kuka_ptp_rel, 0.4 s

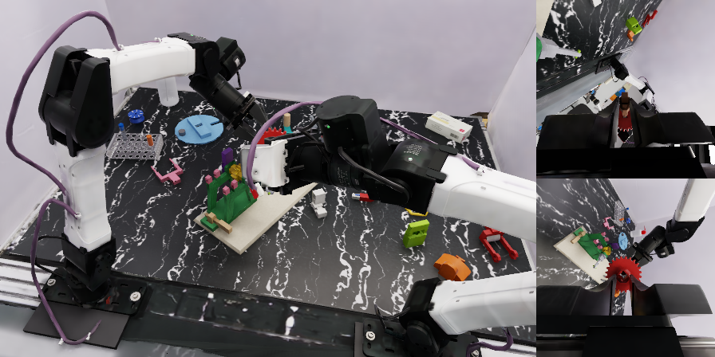R joints 68 52 49 -18 5 -66, 165 -17 281, 43 83 -36, 47 14 87, 26. L joints -25 106 92 -61 55 -57, 262 10 228, -20 -81 -55, 48 -57 66, 20. Camera -351 -97 716, 71 13 -69, 18 -98 0

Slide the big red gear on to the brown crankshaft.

R: PTP_REL {A1 -0.44, A2 1.64, A3 0.30, A4 0.51, A5 0.65, A6 -0.28}
R: GRIP(0.0)
L: PTP_REL {A1 0.11, A2 -0.03, A3 0.04, A4 -0.10, A5 -0.32, A6 -0.01}
L: GRIP(0.0)
